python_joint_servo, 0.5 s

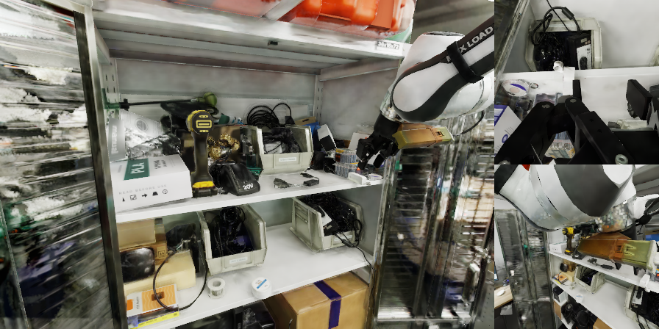R joints -9 -9 -7 -130 -9 152 2, 593 -174 398, 47 -17 -86, 21 97 -7, 50. Camera 158 451 541, 86 -46 -21, -47 -88 1
arm.servo_j([-0.150, -0.155, -0.124, -2.268, -0.159, 2.656, 0.032])
arm.gripper.move(0.050)

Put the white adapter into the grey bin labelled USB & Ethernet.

arm.servo_j([-0.164, -0.099, -0.141, -2.234, -0.137, 2.774, 0.057])
